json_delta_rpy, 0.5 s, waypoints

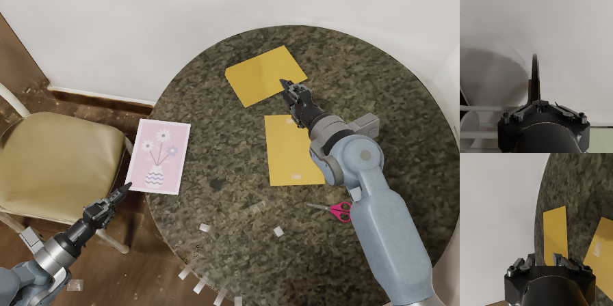R 690 -80 95, 79 42 -44, -39 -21 -90, 33. L 451 262 2, 81 -59 0, 0 0 100, 3. Camera 151 0 910, 41 3 -91, 8 -100 0

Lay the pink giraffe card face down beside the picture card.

{"right": {"position": {"x": -22.8, "y": 33.2, "z": 15.0}, "rotation": {"roll": 1.5, "pitch": -2.9, "yaw": -4.2}, "grip": 0.37}, "left": {"position": {"x": 10.8, "y": -9.1, "z": 50.0}, "rotation": {"roll": 14.4, "pitch": -9.3, "yaw": -0.8}, "grip": 0.00}}
